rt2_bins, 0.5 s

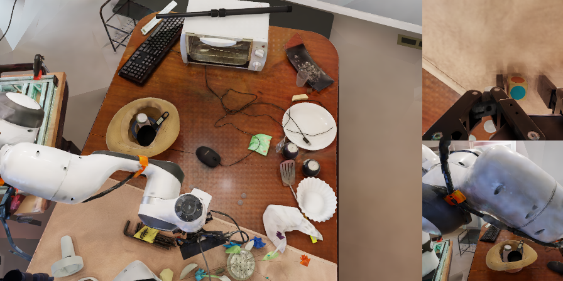R 614 -381 15, -1 3 -100, -96 -27 1, 45. Camera 660 -554 1078, 4 43 -90, 100 -8 0

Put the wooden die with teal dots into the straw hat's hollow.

0 128 128 128 127 128 128 255
